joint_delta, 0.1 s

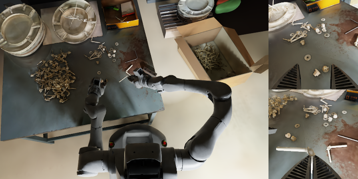R joints 41 -44 -118 -112 102 -15 -21, 556 59 128, 44 54 -72, 70 -70 -9, 5. L joints 57 7 2 -137 42 79 -44, 545 272 125, 74 -1 -68, -17 -97 -17, 70. Camera 4 30 1389, 34 0 -94, -2 -100 0

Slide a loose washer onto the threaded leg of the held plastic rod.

R463464499499481565527495 L342381468700793502270541
